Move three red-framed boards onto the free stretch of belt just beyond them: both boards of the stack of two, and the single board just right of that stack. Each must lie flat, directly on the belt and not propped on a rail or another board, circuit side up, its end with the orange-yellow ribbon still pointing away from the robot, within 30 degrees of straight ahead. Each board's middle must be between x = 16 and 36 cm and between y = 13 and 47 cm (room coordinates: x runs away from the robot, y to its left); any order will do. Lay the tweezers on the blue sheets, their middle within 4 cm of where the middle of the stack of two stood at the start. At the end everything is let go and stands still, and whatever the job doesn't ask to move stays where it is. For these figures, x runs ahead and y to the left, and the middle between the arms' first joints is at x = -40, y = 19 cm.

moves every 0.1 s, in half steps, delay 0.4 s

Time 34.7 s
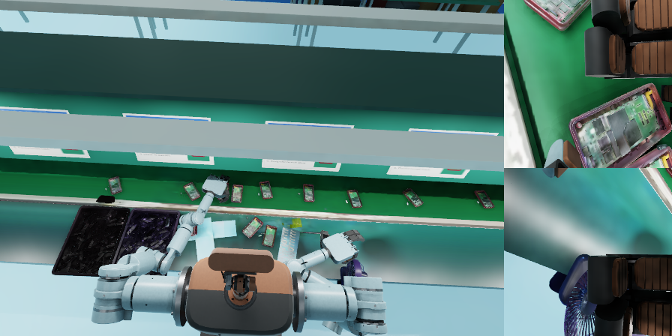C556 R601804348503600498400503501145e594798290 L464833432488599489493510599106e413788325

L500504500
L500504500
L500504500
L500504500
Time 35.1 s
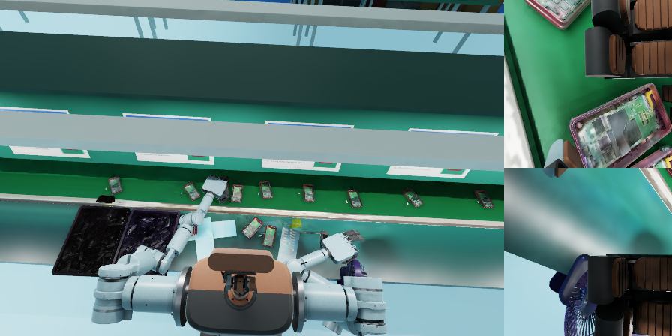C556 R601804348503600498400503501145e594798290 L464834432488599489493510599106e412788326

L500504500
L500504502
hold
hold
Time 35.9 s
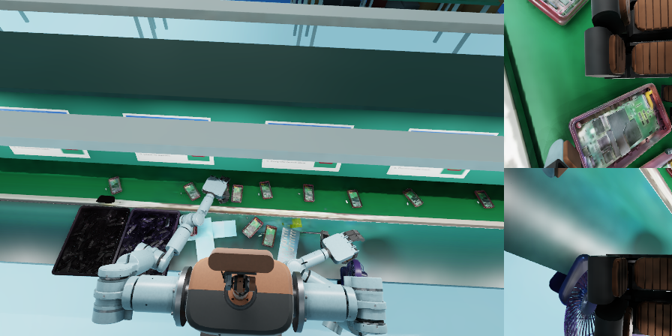C556 R601804348503600498400503501145e594798290 L464835432488599489493510599106e411788327

L500500500500500500507
hold
hold
hold
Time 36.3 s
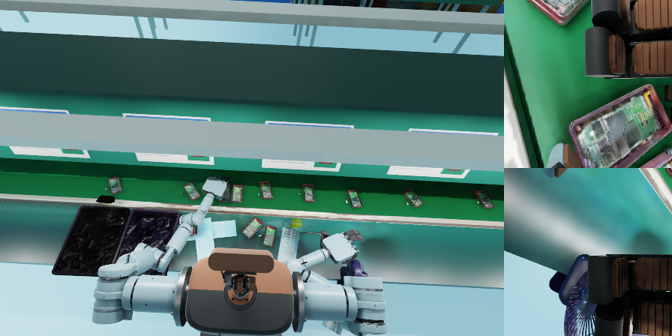C556 R601804348503600498400503501145e594798290 L464835432488599489493510599116e411788327

L500488500
L500476500
L502472498
L500474498
L500482500
L502494500
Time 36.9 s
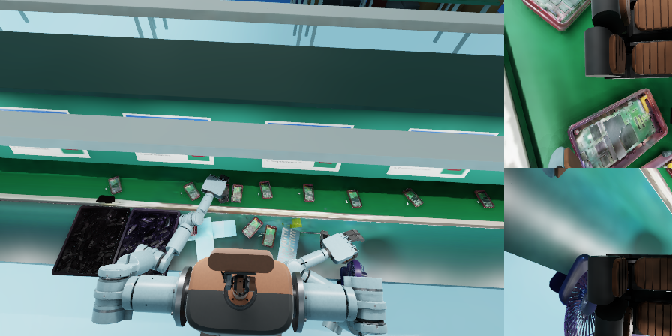C556 R601804348503600498400503501145e594798290 L463833433488599490493509599116e412788326

hold
hold
hold
L510494496500504500500e502500498
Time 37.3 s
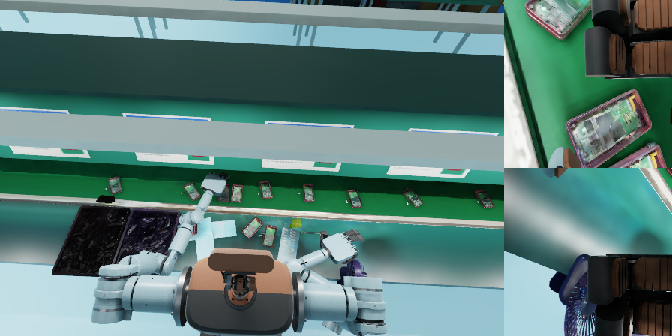C556 R601804348503600498400503501145e594798290 L464829433489599490493510599116e416789323

L539482478504514502500e494504496
L576470452508528504500e482508493
L597468423510540510500e472510491
L607476393508546508500e464510492
L602490369506548510500e460510492
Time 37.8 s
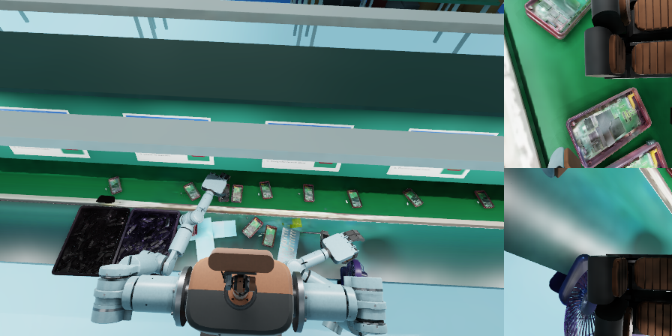C556 R601804348503600498400503501145e594798290 L468827430489599491497509600116e414789323

L585506356503546512500e462508492
L564512361503540512500e466506492
L541514386500530508500e470504495
L521510431498518504500e482502499
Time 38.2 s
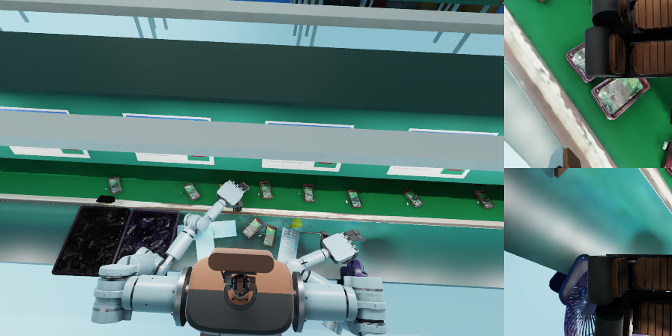C556 R601804348503600498400503501145e594798290 L491822407482598501531504595116e408791321

L505506478500506504500e494500498
hold
hold
hold
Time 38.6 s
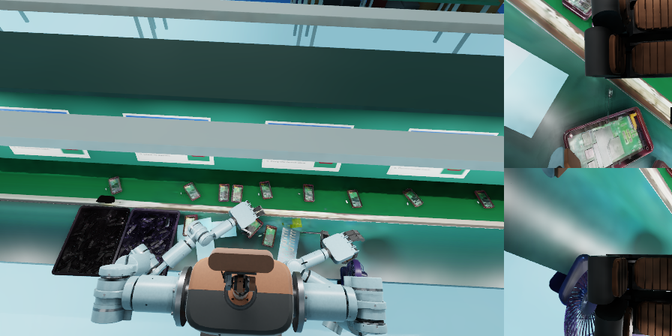C556 R601804348503600498400503501145e594798290 L501825383476597506552507585116e402792320

hold
L502504496500500500509
L502508494500500500509
L502508494500500500505
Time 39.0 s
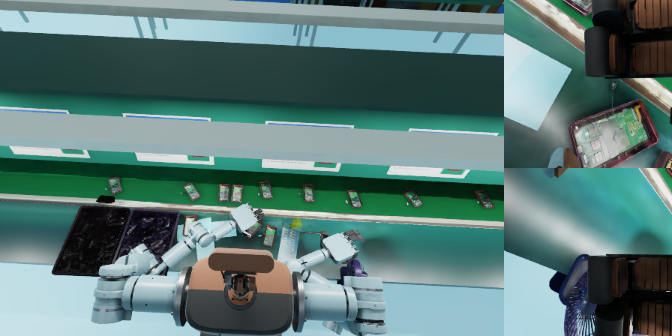C556 R601804348503600498400503501145e594798290 L501825383476597506551507585116e402792319

L502508494
L502508494e505508484
L502506496e505506486
L502508498
L500508500
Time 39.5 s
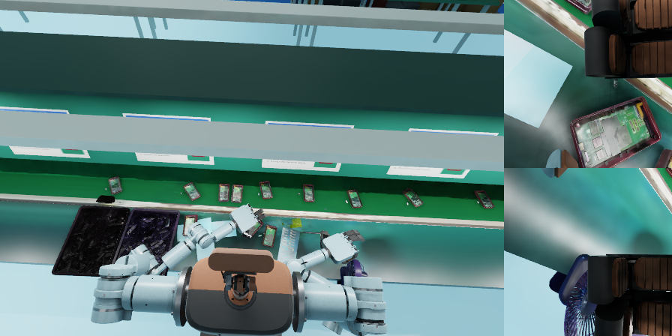C556 R601804348503600498400503501145e594798290 L501827382476597506551507585124e402793318

L500506500
L500504500
L500504500
L498506500
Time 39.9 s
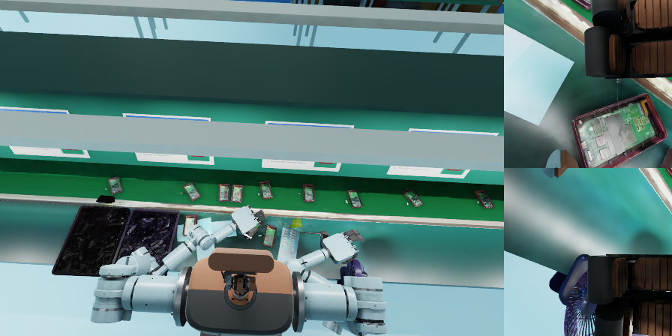C556 R601804348503600498400503501145e594798290 L501828382475597507552507585124e403793317

L500506500
L500506500
L500504500
L500504500
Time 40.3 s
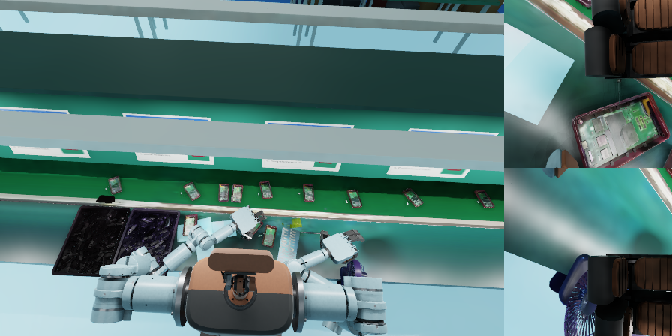C556 R601804348503600498400503501145e594798290 L502829381475597507552507585124e403793317

L500504500
L500504500
L500506500
L500506500
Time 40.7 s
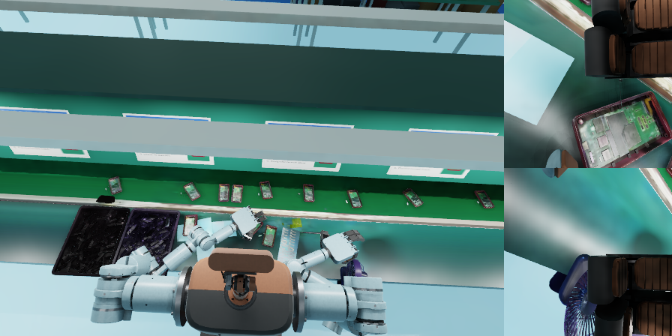C556 R601804348503600498400503501145e594798290 L502830381475597507552507585124e402793317

hold
hold
hold
hold
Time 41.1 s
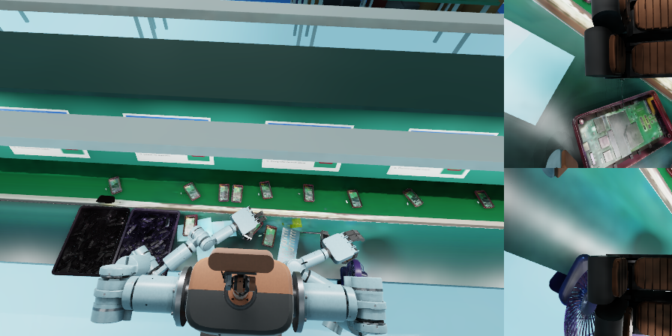C556 R601804348503600498400503501145e594798290 L502831381475597507552507585124e402793318

hold
L500500500500502500472
L500500500500502500472
hold
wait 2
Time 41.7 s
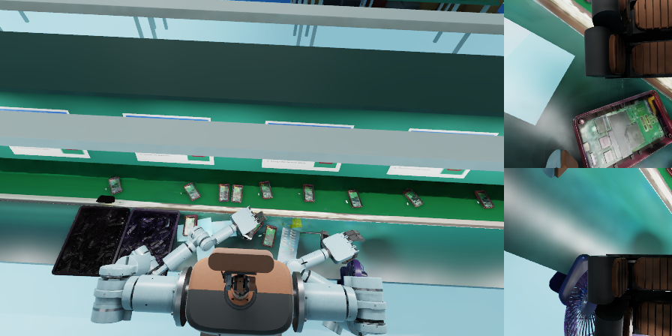C556 R601804348503600498400503501145e594798290 L502831381476597507552507585109e402793318

hold
L500488500
L500476500
L500472500
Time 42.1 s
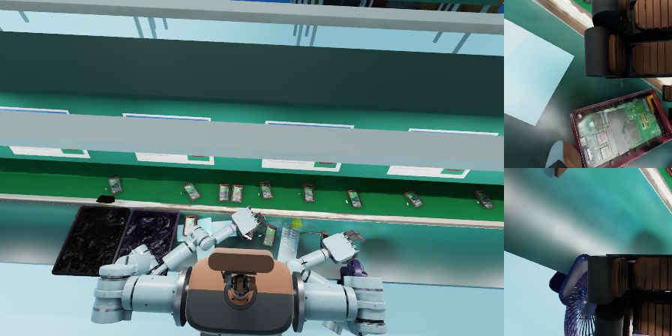C556 R601804348503600498400503501145e594798290 L502831381476597507552507585107e402793318

L500474500
L500480500e511506485
L500492500e509506486
hold
hold
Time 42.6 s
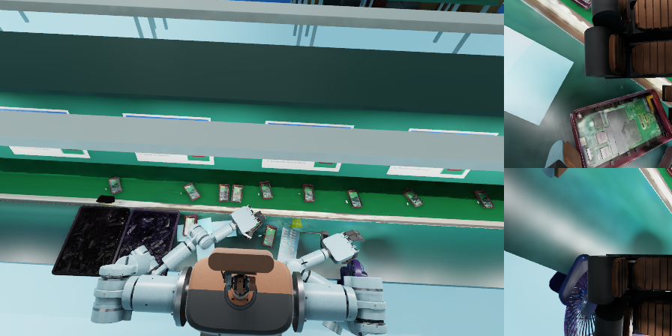C556 R601804348503600498400503501145e594798290 L501826381476597507552507585106e402793317

hold
L495498514500496498500e504500498
L480494549502486498500e510500500
L460490588504474498500e518498503
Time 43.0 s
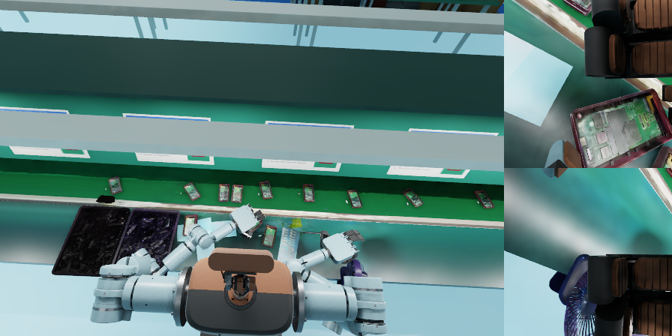C556 R601804348503600498400503501145e594798290 L501825382475597507552507585106e404794316

L436486619506466498500e522496505
L410490634504458498500e526496507
L388500633502454496500e528494507
L373508620500452498500e528494507
L367520600496452498500e528492509
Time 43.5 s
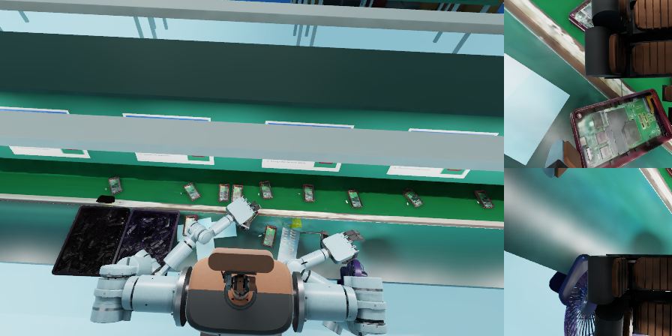C556 R601804348503600498400503501145e594798290 L492823399476597506536504593106e407793316

L370528578496460502500e524494509
L390532551494466500500e518494507
L415528530494474498500e514496505
L451516514496486500500e508498504
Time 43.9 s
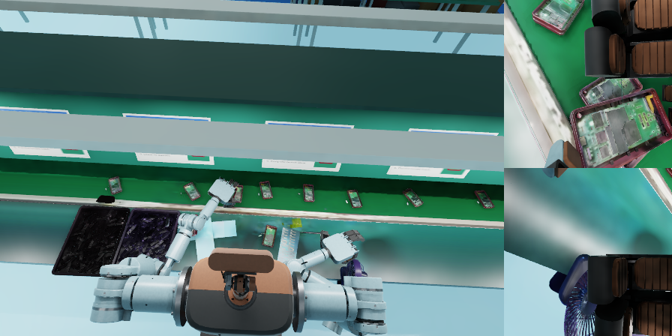C556 R601804348503600498400503501145e594798290 L465824426476597498501503600106e413792318

L484508505498494498500e502498502
hold
hold
hold
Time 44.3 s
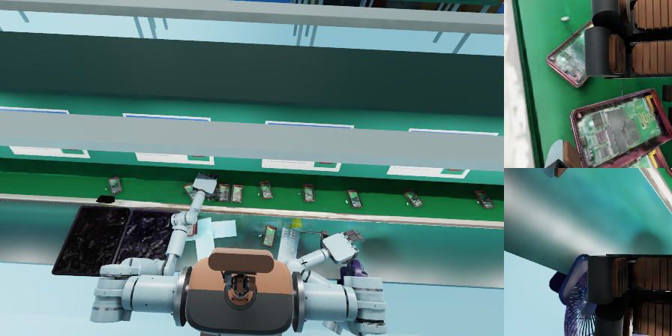C556 R601804348503600498400503501145e594798290 L446830434478597489481507598106e416791319

hold
L500504500
L500508500
L500508500
L500506500
L500506500
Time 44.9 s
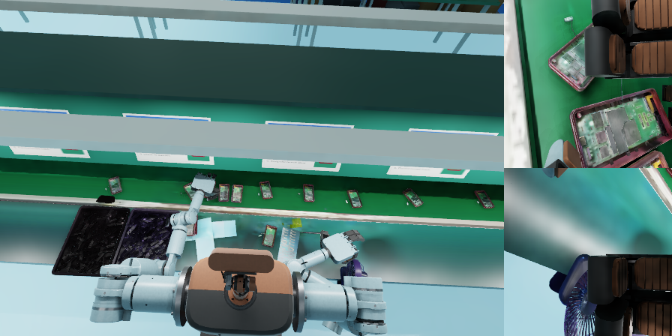C556 R601804348503600498400503501145e594798290 L446831434478597489481507598106e416791319

L500504500
L500504500
L500504500
L500504500
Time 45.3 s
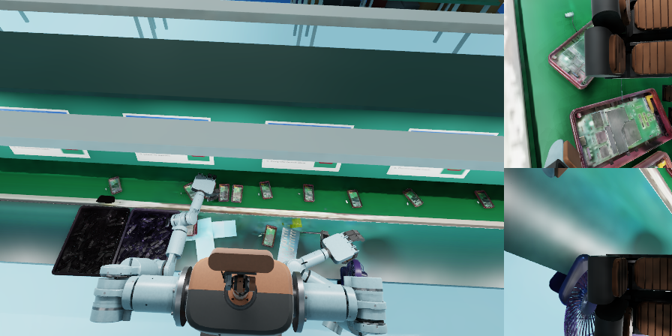C556 R601804348503600498400503501145e594798290 L446832434478597489481507598106e416791320

L500504502
L500504502
L500504500
L500504500
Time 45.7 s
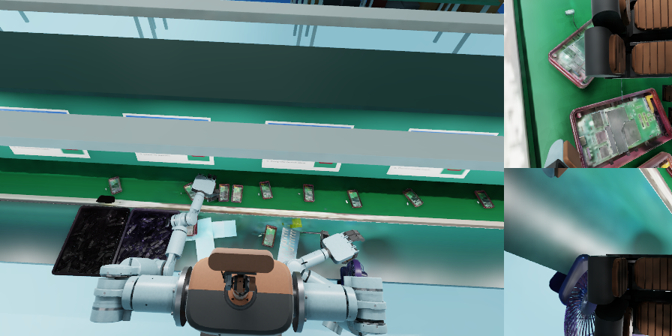C556 R601804348503600498400503501145e594798290 L446833434478597489481507598106e415791320

L500504500
L500504500
L500504500
L500504500
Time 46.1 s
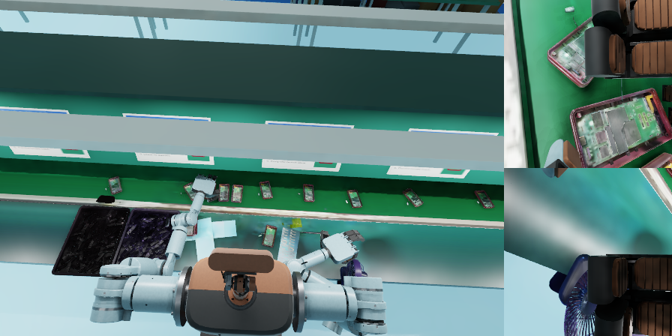C556 R601804348503600498400503501145e594798290 L446834434478597489481507598106e415791320

hold
hold
hold
hold
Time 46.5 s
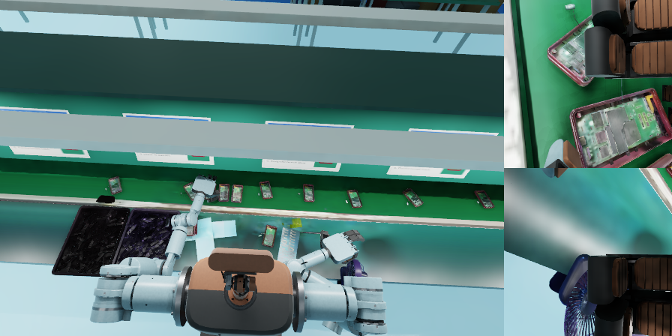C556 R601804348503600498400503501145e594798290 L446835434478597489481507598106e414791320

L500500500500500500523
L500500500500500500523
L500500500500500500508
hold
hold
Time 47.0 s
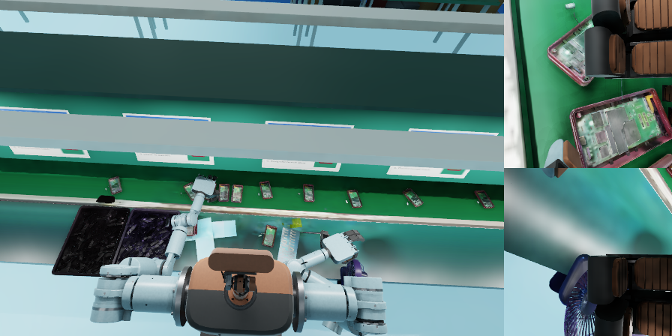C556 R601804348503600498400503501145e594798290 L446835434478597489481507598110e414791320

hold
L500488500
L500476500
L500472500
L500472500
L500482502
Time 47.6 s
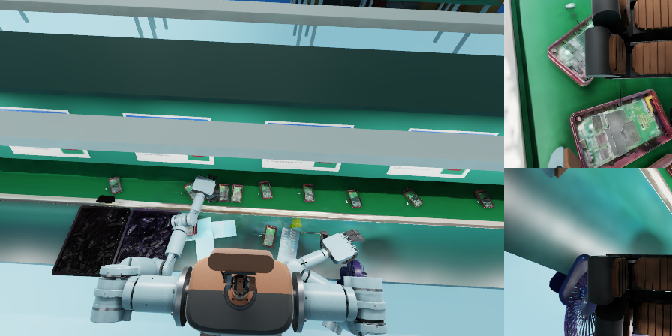C556 R601804348503600498400503501145e594798290 L446834434478597489481507598116e415791320

L500484500
L500476500
L500474500
L500472500
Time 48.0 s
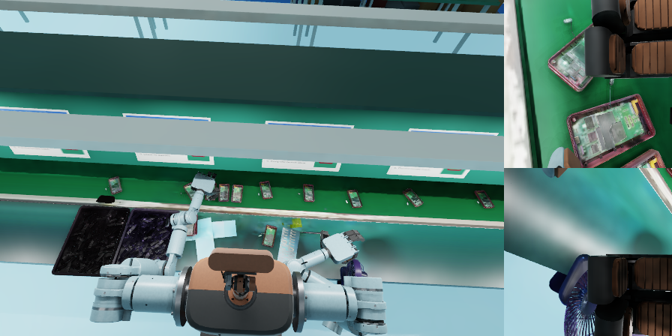C556 R601804348503600498400503501145e594798290 L446828434478597490481506598116e418791319

L500482500
L500496500
hold
hold
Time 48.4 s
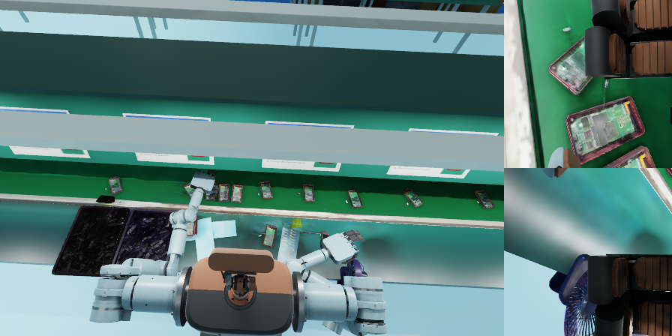C556 R601804348503600498400503501145e594798290 L446823434478597489481507598116e420791319

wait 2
R500500500500500500460
R500500500500500500460
R500500500500500500475
R500500500500500500478
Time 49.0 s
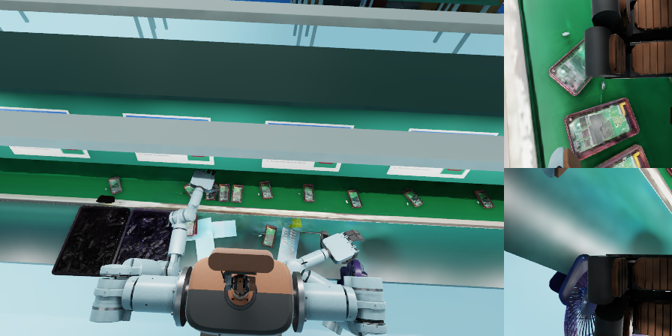C556 R601804348503600498400503501145e594798290 L446822434478597489481506598116e421790319

hold
hold
hold
hold
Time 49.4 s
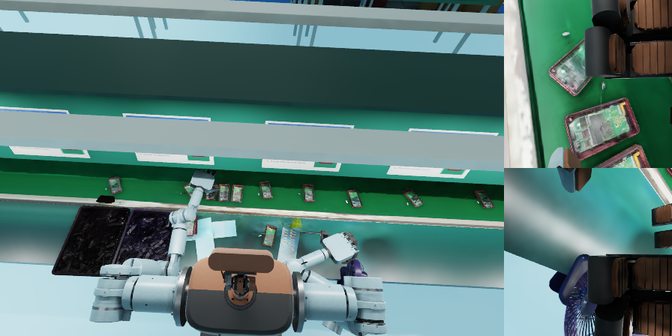C556 R601804348503600498400503501076e594798290 L446822434478597489481506598116e421790319

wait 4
Re500500500
R498500506498498500500e498500498
R497502512496494500500e498500496
R497504516496492500500e498502494
R497506522494490500500e496502492
R495508526492488502500e494502490
R493508528492486502500e492502490
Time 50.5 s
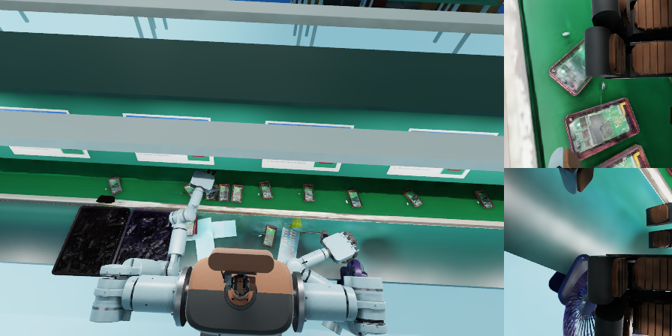C556 R601804349503600496400503499077e593798290 L446822434478597489481506598116e421790319

R492510532492484500500e489502488
R492512536492482502500e487502487
R490514537490482502500e487502487
R490518539490480502500e487502487
